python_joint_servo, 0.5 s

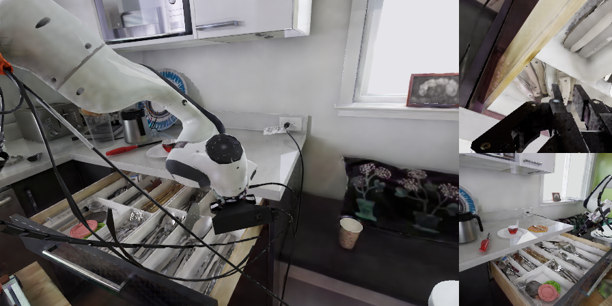R joints -42 17 11 -125 51 147 -119, 549 -255 -36, 44 28 -85, -67 73 -10, 20. Camera 86 -599 412, 74 56 -39, 58 -81 -6
arm.servo_j([-0.732, 0.305, 0.195, -2.180, 0.889, 2.559, -2.078])
arm.gripper.move(0.020)

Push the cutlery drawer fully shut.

arm.servo_j([-0.854, -0.004, 0.018, -2.460, 0.718, 2.347, -1.752])
arm.gripper.move(0.002)
